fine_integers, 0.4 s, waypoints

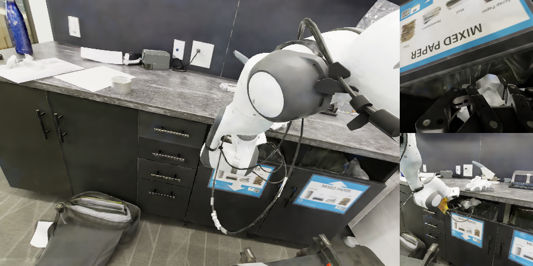R 698 -44 -149, 62 -38 -69, 62 77 14, 38. Camera 26 377 372, 80 -26 -54, -18 -97 18
69823,-4386,-14899,8408,21776,-1738,3756

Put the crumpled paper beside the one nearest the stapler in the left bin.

70372,-5242,-14388,8277,21411,-1917,7812
